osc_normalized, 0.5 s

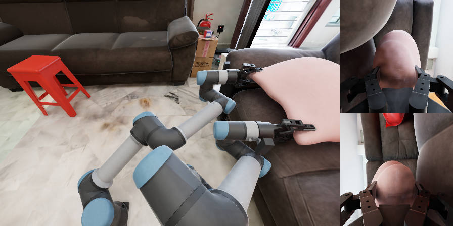R 155 -545 525, -22 -97 15, 6 -16 -99, 59. L 485 -539 556, -15 -98 9, -3 9 99, 54. Camera -70 -55 914, 68 -4 -74, -7 -100 -1

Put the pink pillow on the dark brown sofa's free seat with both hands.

[0.002, 0.002, 0.003, 0.003, -0.001, 0.009, -1.00, 0.002, 0.003, 0.002, -0.004, -0.004, -0.001, -1.00]
